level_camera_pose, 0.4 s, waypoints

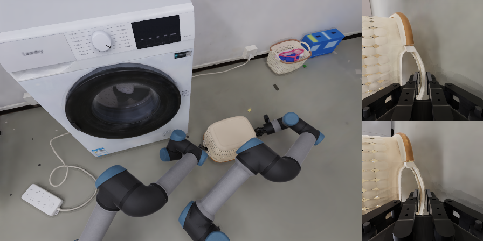R 441 1155 570, -87 47 -16, 44 88 18, 12. L 146 1154 473, 83 47 30, -46 88 -12, 13. Camera 1196, 0 86 51, 100 0 0
R610789393413547484544588518012 L537789368583547530454588488013

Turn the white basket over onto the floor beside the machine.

R610791393414547483545588516010 L536791369583547529455588486011
